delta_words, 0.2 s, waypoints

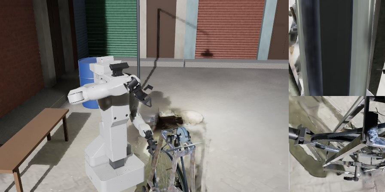R 18 677 1690, 49 83 27, 48 0 -88, 90. L 97 1232 1876, 29 53 -80, -94 0 -34, 41. Base. Head 0 41. Camera 1840, 0 34 94, 100 0 0

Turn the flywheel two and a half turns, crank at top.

R right 0 open 1 L right 4 up 21 near 11 tipaway 8 tipleft 3 close 7 B500500500 E500500
